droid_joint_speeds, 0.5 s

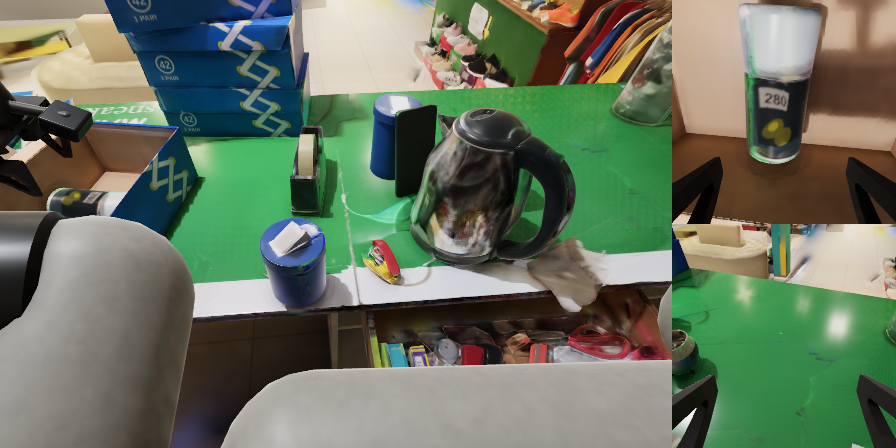R joints 15 58 71 -101 39 44 -75, 444 -554 239, 88 38 -30, 39 -92 -2, 89. L joints -10 109 1 -105 15 -11 -74, 465 479 136, 11 1 -99, -99 8 -10, 79. Torso joints 709. Base. Camera 63 63 445, 67 -2 -74, -3 -100 0

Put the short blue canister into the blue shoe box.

[0.00, 0.00, 0.00, 0.00, 0.00, 0.00, 0.00, 0.01, -0.37, 0.17, -0.48, -0.05, 0.57, -0.14, 0.04, 0.00, 0.000, 0.000, 0.000, -0.002]
